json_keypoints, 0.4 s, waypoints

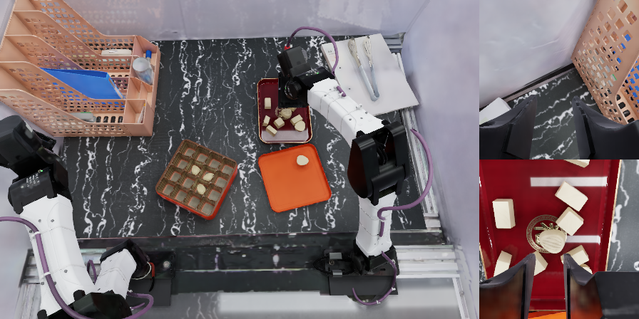R 469 -131 69, 49 0 -87, 0 -100 0, 29. L 259 518 245, 47 78 -42, 88 -46 13, 40. Camera -10 23 894, 34 0 -94, -1 -100 -1
{"right": {"points": [410.9, -131.2, 174.3, 469.1, -106.8, 69.3, 469.3, -156.1, 69.5]}, "left": {"points": [202.5, 424.8, 295.5, 285.2, 504.3, 249.3, 232.9, 531.8, 241.5]}}

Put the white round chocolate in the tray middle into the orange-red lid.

{"right": {"points": [412.1, -123.8, 160.6, 472.8, -95.0, 55.3, 466.6, -164.1, 55.7]}, "left": {"points": [202.6, 424.9, 295.6, 285.5, 504.3, 249.4, 232.7, 532.1, 241.6]}}
